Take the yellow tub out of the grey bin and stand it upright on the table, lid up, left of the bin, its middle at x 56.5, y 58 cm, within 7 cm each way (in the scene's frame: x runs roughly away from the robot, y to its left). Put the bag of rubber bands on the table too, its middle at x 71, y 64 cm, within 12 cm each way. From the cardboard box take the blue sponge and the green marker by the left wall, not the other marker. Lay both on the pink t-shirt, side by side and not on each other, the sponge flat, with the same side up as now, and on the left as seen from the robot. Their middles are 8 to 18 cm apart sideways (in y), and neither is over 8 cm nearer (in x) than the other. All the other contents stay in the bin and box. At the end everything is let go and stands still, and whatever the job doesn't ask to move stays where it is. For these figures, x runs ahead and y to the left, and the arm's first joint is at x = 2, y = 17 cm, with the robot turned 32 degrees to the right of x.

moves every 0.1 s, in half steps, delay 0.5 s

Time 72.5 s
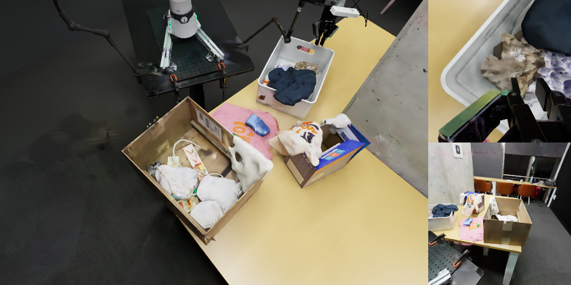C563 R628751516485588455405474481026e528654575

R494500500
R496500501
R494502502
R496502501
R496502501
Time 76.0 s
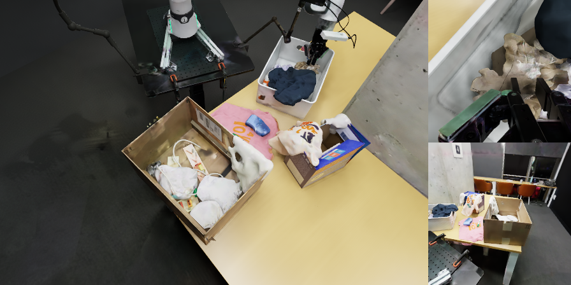C563 R624775507483588455406472481026e532666573

R508498501
R505480503
R506456510
R505440517
R501424526
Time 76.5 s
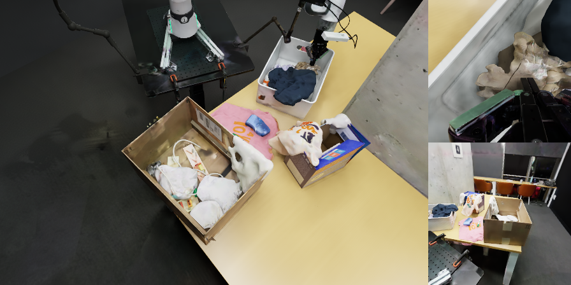C563 R626776506485588456406474480002e532668572

R495414534
R492400534502502506500
R488392529502500506500
R484372522502498506500
R481356514502496506500
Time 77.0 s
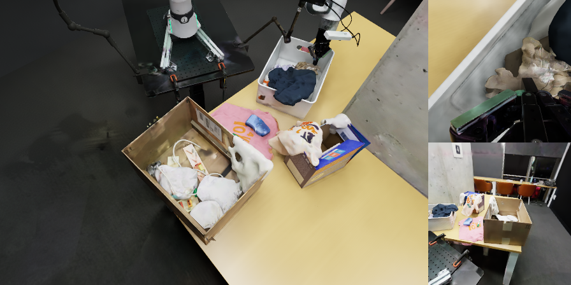C563 R629774506487588455405476479001e533668573

R480342510500494506500
R478334509500494506500
R475334508501494507500
R474336510501494507500e464430513
R474350507501494507500e468442512
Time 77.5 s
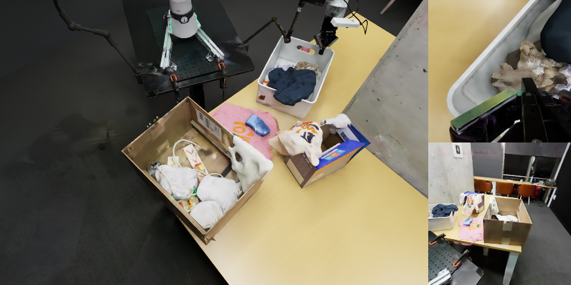C563 R633758510489589455406476477001e531662574

R475366508500496506500
R475400511502498506500
R475426508502500506500
R476450506502500506500
R474464504502502506500
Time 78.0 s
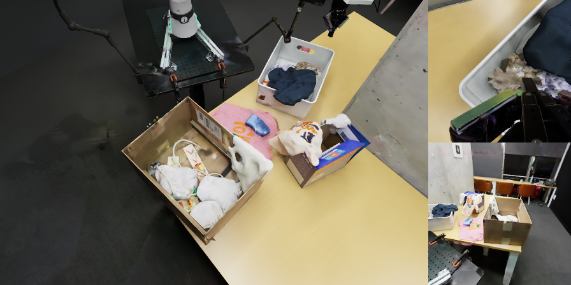C563 R635730511492588454407476471001e526651575

R473476503502502506500
R473482503502504506500
R472484501502504506500
R473486500502504506500
R473486500501504504500
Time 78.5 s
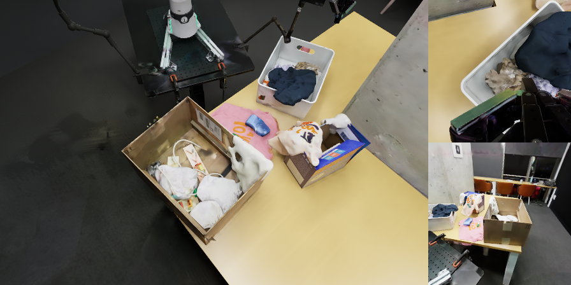C563 R635714512493588453409476468001e524647575

R473486500501504504500
R477486501
R481490503
R486494502
R489500502
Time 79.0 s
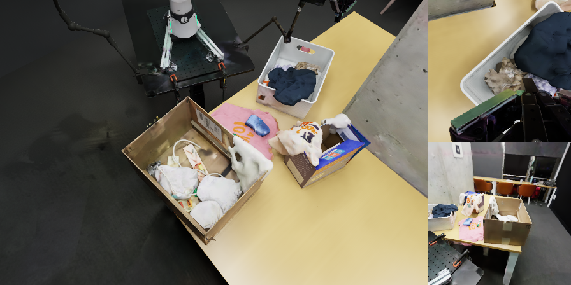C563 R635713512492588453409475467001e524647575

R492504499
R496504498
hold
R503500497
R506500498
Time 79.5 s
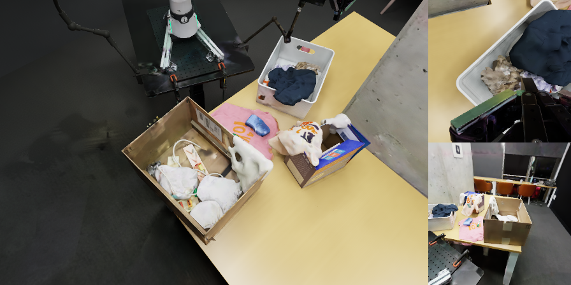C563 R633711512491588454409474469001e523645575

R506500498
R507500499
R506500498
R504500499
hold
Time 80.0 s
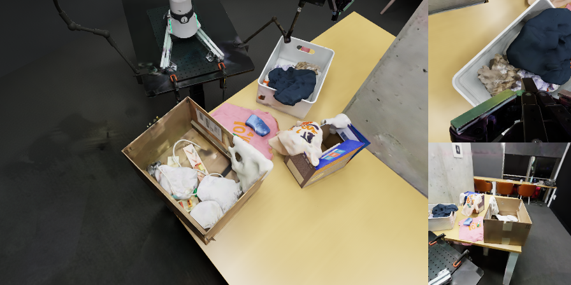C563 R631712512489588454409473469001e523645576

hold
hold
hold
R500512500500502500526
R500522503500502500526
R500552506500506500523
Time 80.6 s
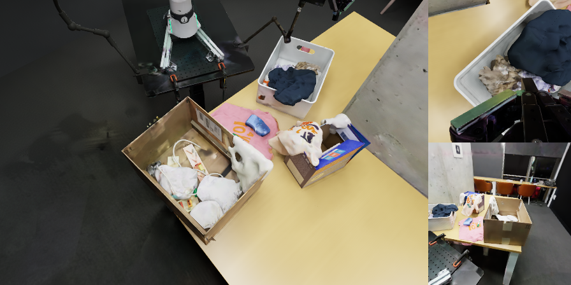C563 R632711512490588454409473469001e523645576

R499580511502508499514
R500606516500510497500
R502624517500512497500
R503632519500514497500
R504632520500514497500
R506626519502514496500
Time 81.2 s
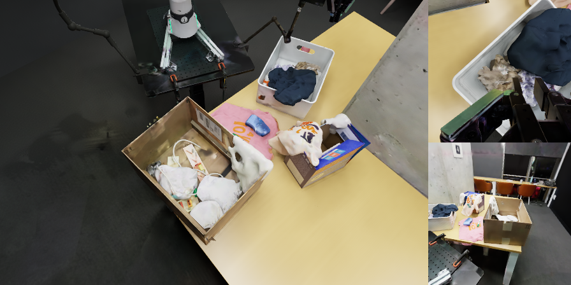C563 R631714512490588454409473469025e523645576

R506620516502514496500
R508596515502512496500
R508574512502510496500e518548508
R511546509502508496500
R511526506502506496500
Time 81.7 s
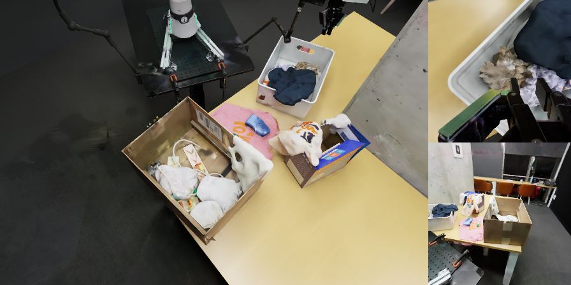C563 R630734514487588454407473474027e525650579

R511512504500506497500
R511508504500504497500
R511508504
R511508506
R511508504
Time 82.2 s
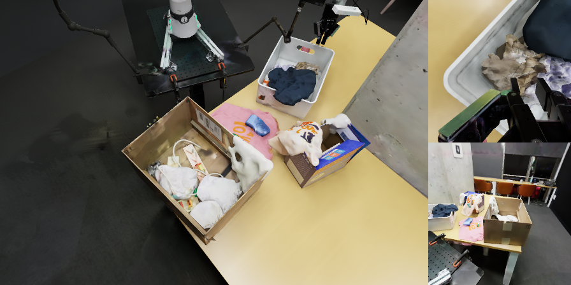C563 R629749515485588454406473477027e528656580

R510506502
R506506500
hold
hold
R497496500
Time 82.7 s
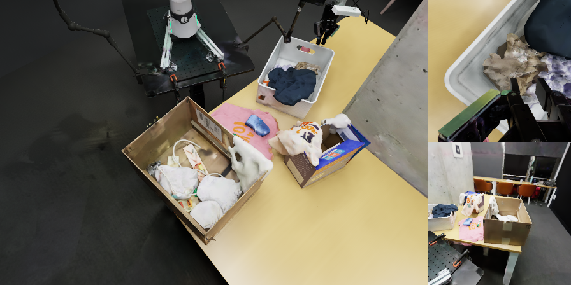C563 R629749516486588455406474478027e528657580

R497496500
R497496500
R497498500
hold
hold
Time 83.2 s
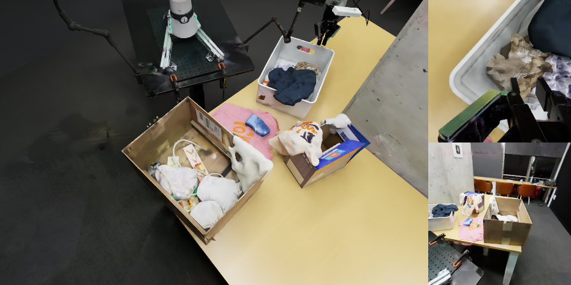C563 R631751516486588454406474479027e529659581

hold
hold
hold
hold
hold
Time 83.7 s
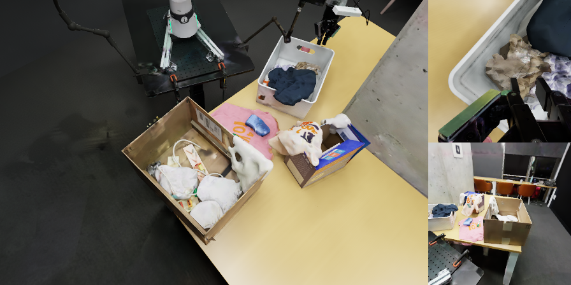C563 R630750516486588454406474479027e529659581

R496510498
R495522494
R490548482
R485570471
R484590461
R484598455
R488590462
R492580470499496498500
R496568477
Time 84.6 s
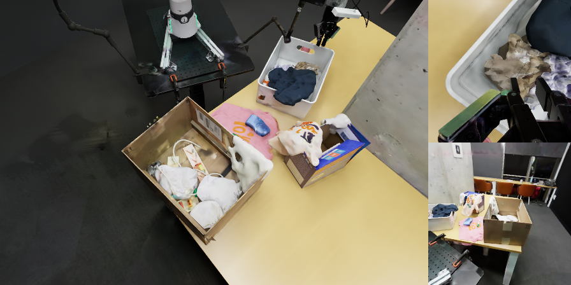C563 R630752515485588455406473480027e529660580

R500560482
R504556486
R507554486
R508544488
R509536489
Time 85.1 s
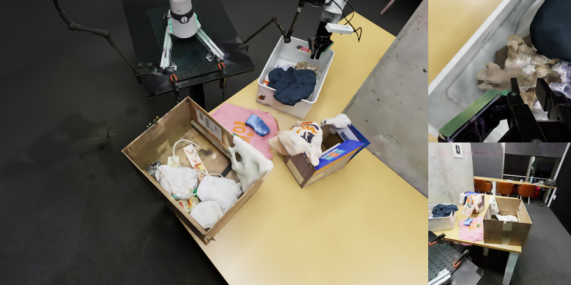C563 R626768508483588456406472481027e532666577

R512524492
R514516495
R513512497
R513512497
R512514495500496497474
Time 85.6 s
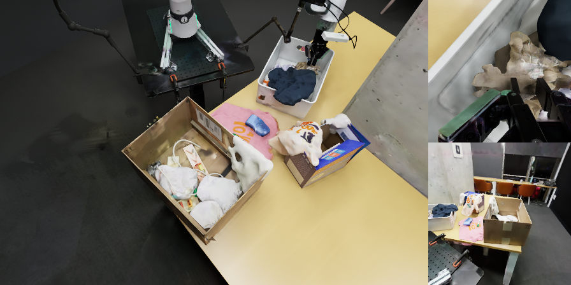C563 R624776506483588456406472481027e533670576

R512514495500496497474
R509512495500496497477
R503510495499498498487
R499510496500498500491
R499508496500498500491
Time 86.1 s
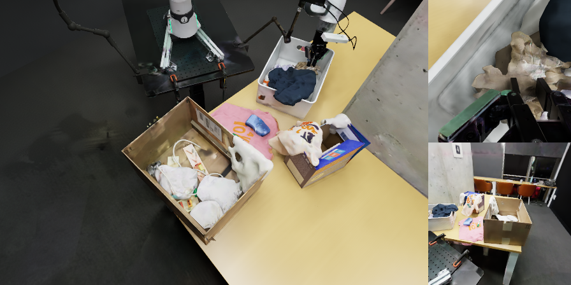C563 R625777506483588456406472481025e533671576

R497508497500498500491
R497508497
R497508497
R497508497
R497508497
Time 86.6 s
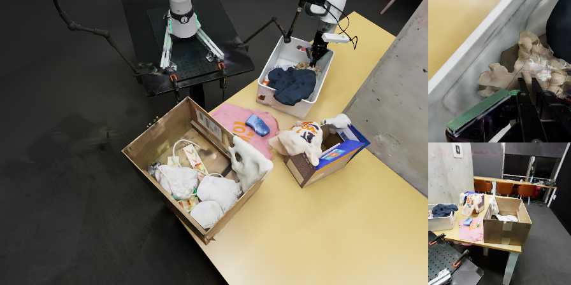C563 R626778505485588455406474480009e533672575

R497508497
R497508497
R497508497
R496508498
R496508498
R496508498
R498498501
R498488504
R502468511
R504448520
R508426527
R508408536
R505386536
R499374535501498504491
R496350525500496506491
R492328515500494506491
R489312509500492506491
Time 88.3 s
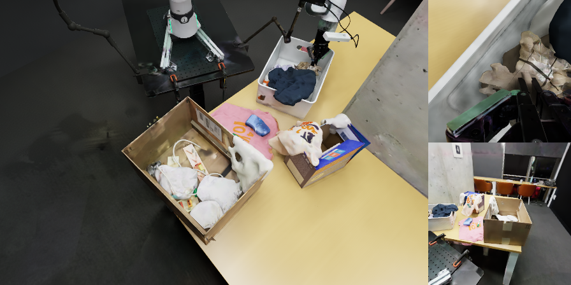C563 R628775506487588455405475479009e533671576

R487304506500492506491
R483300505498492507492
R483302505498492507491
R483316505497492505492
R483330505497492505492e470440508
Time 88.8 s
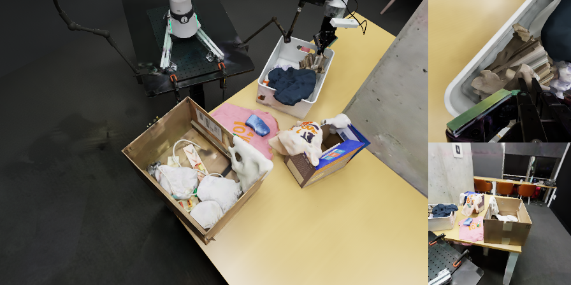C563 R632758511489589455406476476009e531664577

R480360504497494505492e475454508
R477386504498496507492
R477418507500498506492
R477438504
R476450503
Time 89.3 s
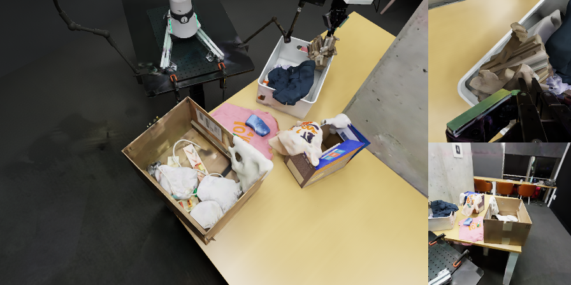C563 R634730511491589455407476471009e527652577

R476456503
R477458504
R477458504
R477458504
R479462503
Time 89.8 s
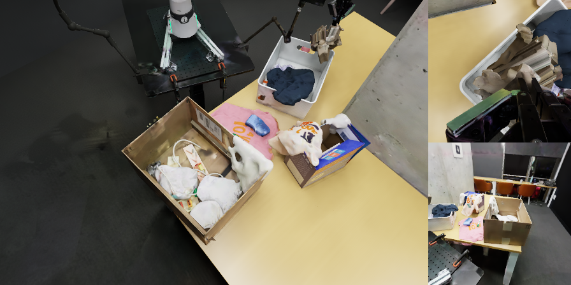C563 R635717511492588454408476468009e525649577

R484472503
R490486501
R493498498
R495506497
R497510497
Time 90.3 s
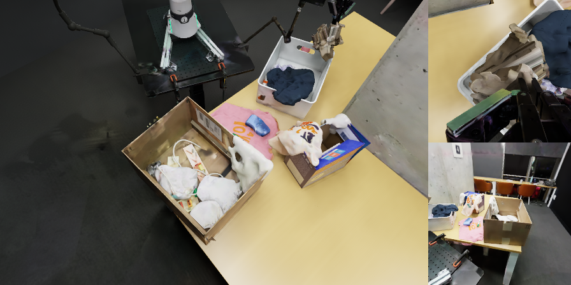C563 R633715511491588454409474468009e524648577

R499508498
R502504499
R503502497
R504502499
R507500499
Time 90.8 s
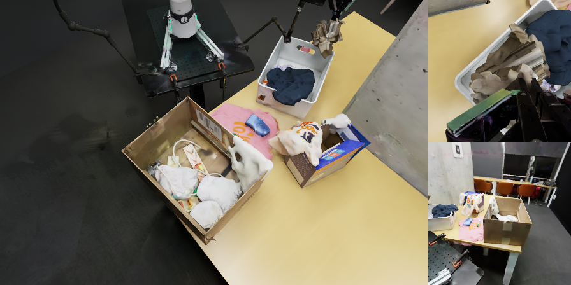C563 R632711512490588454409474469009e523646578

R507500499
R506500500
hold
hold
hold
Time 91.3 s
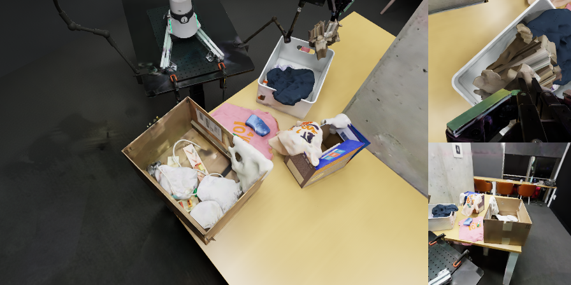C563 R631712512489588454409473469009e523646578

hold
hold
hold
hold
hold
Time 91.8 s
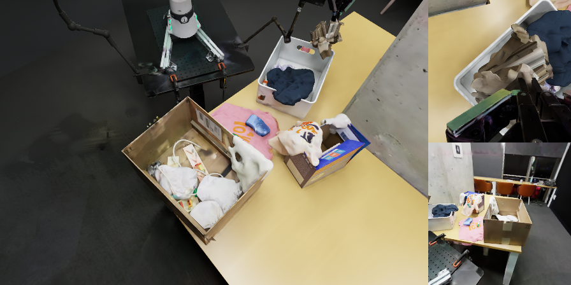C563 R632712512490588454409474468009e523646578

hold
hold
hold
hold
hold
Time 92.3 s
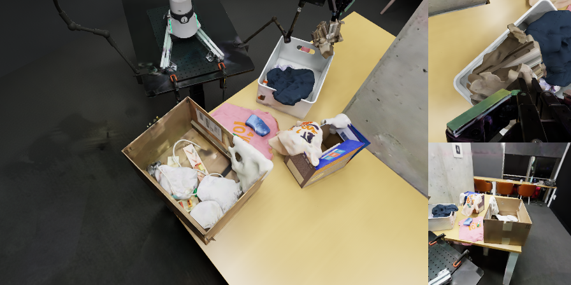C563 R632712511490588454409473468009e523646578

hold
hold
hold
hold
hold
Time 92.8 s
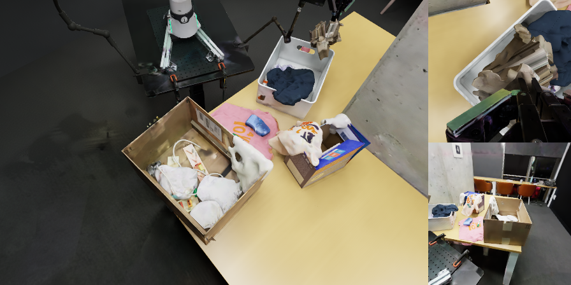C563 R632712512490588454409473468009e523646578

hold
hold
hold
hold
hold
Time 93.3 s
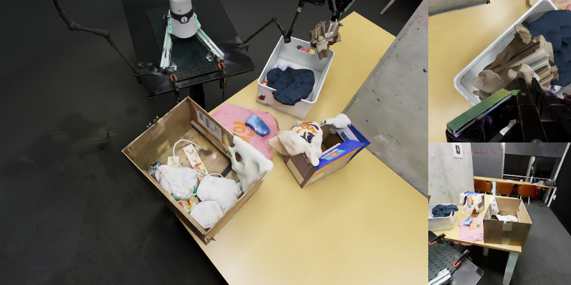C563 R632712512490588454409473468009e523646578

hold
hold
hold
hold
hold
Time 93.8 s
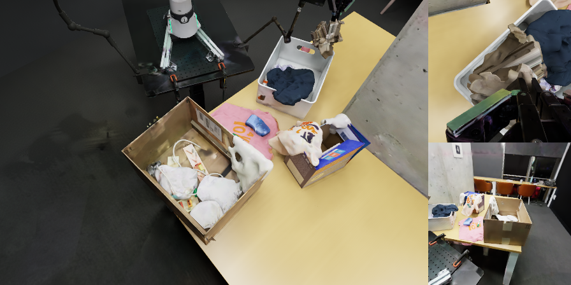C563 R632712512490588454409474469009e523646578

hold
hold
hold
hold
hold
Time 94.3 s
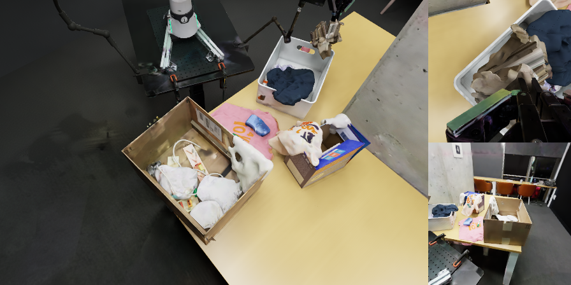C563 R632712512490588454409474469009e523646578

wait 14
R511498509500496497492
R520498517499492496492
R547496544499482487492
R569496567497472481492
R588494591496462474492
R597494604496456474492
R595500608496452474492
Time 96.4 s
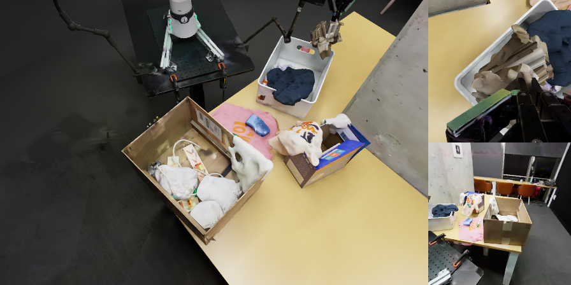C563 R632712512491588454409474468009e523646578

R594504604496452474492
R584524589496458477492
R573540577497462481492
R559572558497470487492
R551596546495478491492e524560521
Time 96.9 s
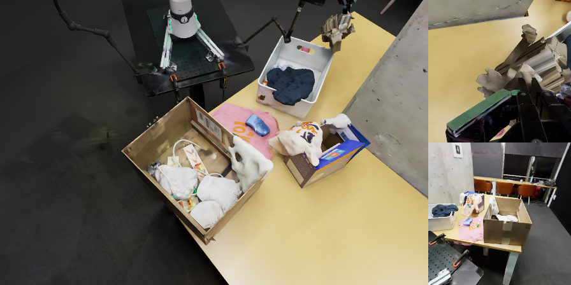C563 R649711525514587452413487453009e523646583

R541622531493484495492e531578520
R537638524493490498492
R534644521493492498492
R537642521494494500492
R537632518495496497492
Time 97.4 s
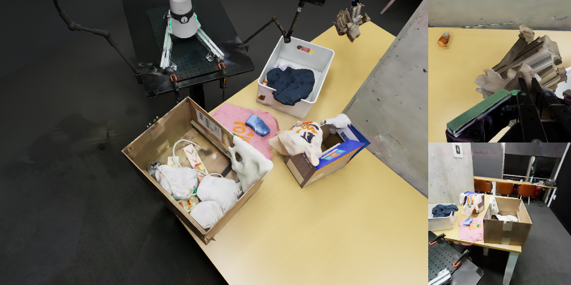C563 R664716543537583457425500434009e523649587

R537624512
R535608507498498494492
R530598503
R525588502
R523584501
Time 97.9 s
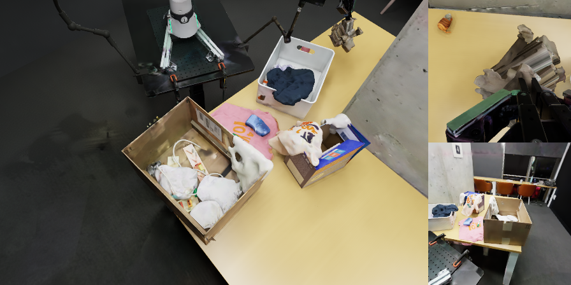C563 R668741548538582458428498431009e527662589

R521584503
R521586503
R520580501
R517576501
R514562501
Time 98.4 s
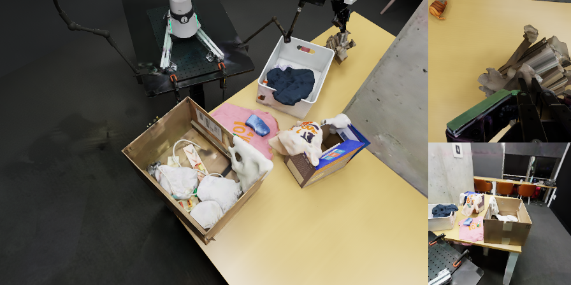C563 R670760549539582458428498431009e531675588

R511550504
R508538503
R506528500
R503524500500500500526
R503524500500500500526
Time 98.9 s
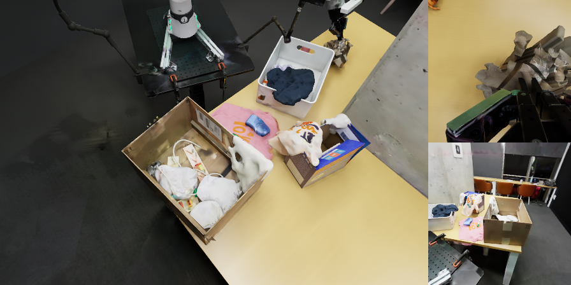C563 R671772549540581457428499431009e533684585

R502524499500500500525
R500524500498500501515
R500522500498500501505
R500514500
R500506500
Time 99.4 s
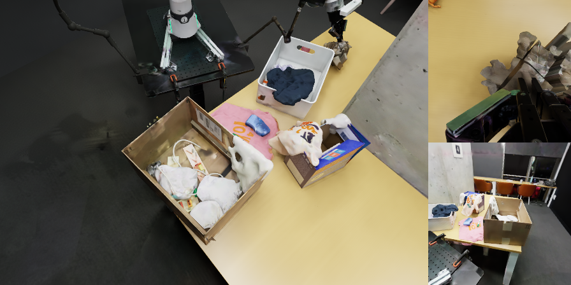C563 R672775550541581458428499430014e533688584

hold
R500496497
R497494497
R497496497
R497498497
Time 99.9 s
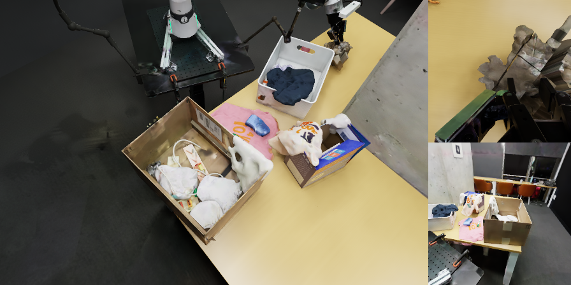C563 R672778550541581458429500430035e533691583

hold
hold
hold
hold
hold
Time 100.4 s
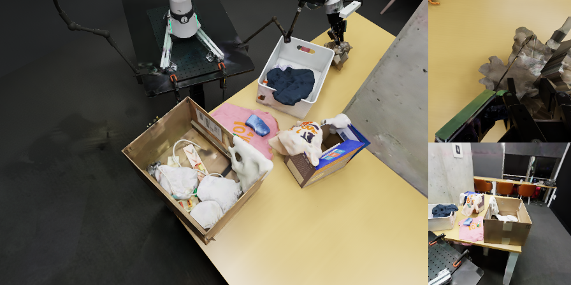C563 R673778550541581457428499430035e533691582

hold
R497488503
R494478505
R485450510500500500515
R478424517501500502515
R460392527501500502526
R443372535503500500516
R424360543503498503527
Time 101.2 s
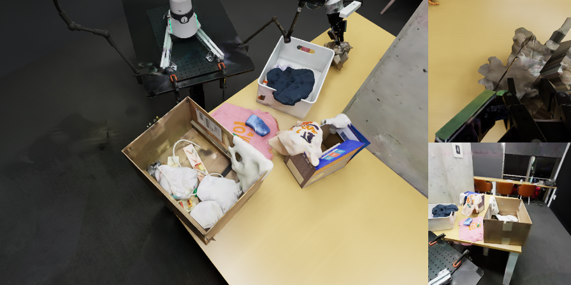C563 R673778549541581457428499430035e533690583

R405360549504496505520
R399376546504496507521
R401396542504494507511
R414430530504494507512
R429458520502492509500
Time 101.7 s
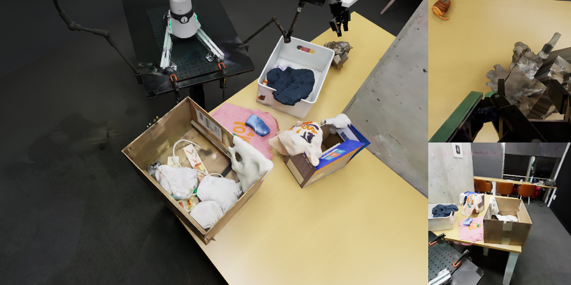C563 R672762553542579455427500431060e531679590

R447484509499492508500
R461500505498492507500
R471508504498492507500
R477510504497492505500
R481506506498490504500
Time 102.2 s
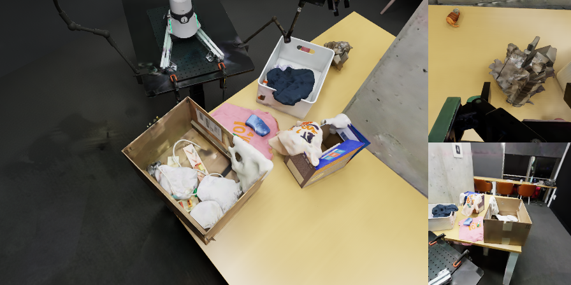C563 R662739560542580456426501433088e521658601

R484504506498490504500
R487502506500492503500
R491502508501494502500
R495502507
R500502506
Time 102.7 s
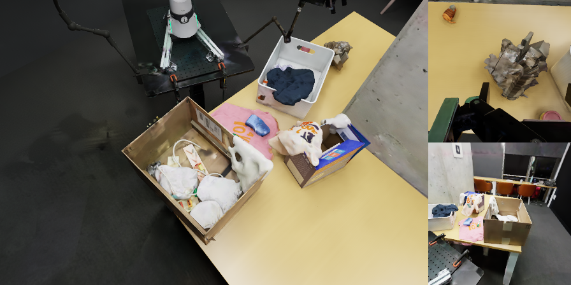C563 R658737560540580456426500433089e519653602

hold
hold
R504502499
R503502497
R505502496
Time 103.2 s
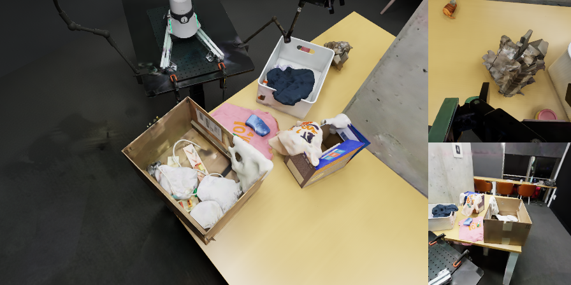C563 R656738561541581457428499430089e517651603

R505502496
R503502497
hold
hold
hold
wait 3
